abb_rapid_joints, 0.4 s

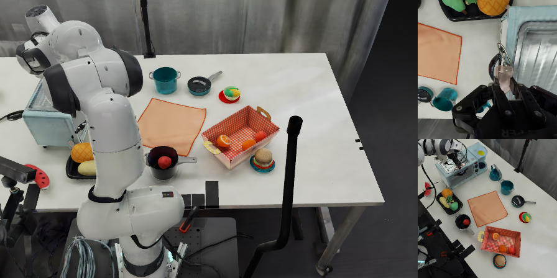R joints 11 24 20 -97 -18 124 42, 618 303 244, 15 -6 -99, 6 100 -5, 26. Camera -450 -179 1157, 65 -1 -76, -2 -100 0
MoveAbsJ [11.0,23.6,19.9,-96.8,-18.4,124.5,41.6], vmax, fine, tool0;
g_MoveTo 26.5;

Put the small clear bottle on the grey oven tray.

MoveAbsJ [15.4,29.0,20.0,-87.9,-20.1,120.0,46.0], vmax, fine, tool0;
g_MoveTo 0.3;
